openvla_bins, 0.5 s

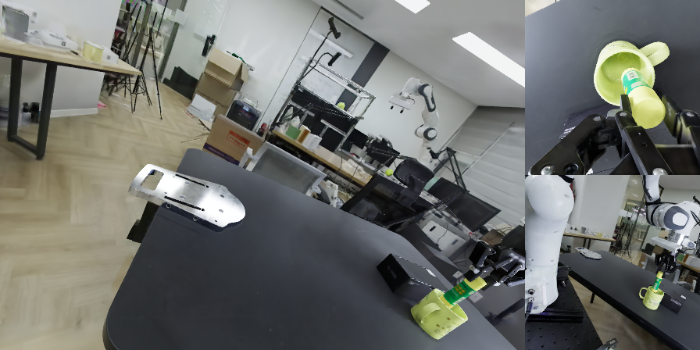R 547 269 546, -49 79 38, -84 -54 3, 31. Camera 318, 48 -80 -35

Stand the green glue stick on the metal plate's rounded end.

137 113 122 127 127 128 0
